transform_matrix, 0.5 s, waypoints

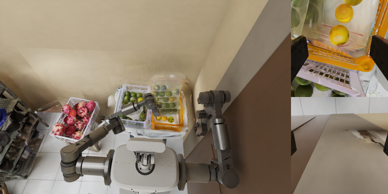R 417 -437 140, 4 -1 -100, 100 -3 4, 94. L 531 -79 231, 17 -28 -95, -96 -26 -10, 65. Camera -172 -4 1447, 57 3 -82, 6 -100 1
right matrix: 0.032 0.999 0.037 0.417 0.999 -0.031 -0.008 -0.437 -0.007 0.037 -0.999 0.140; gripper: 0.094
left matrix: 0.219 -0.961 0.170 0.531 -0.925 -0.260 -0.277 -0.079 0.310 -0.096 -0.946 0.231; gripper: 0.065

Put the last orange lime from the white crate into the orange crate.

done
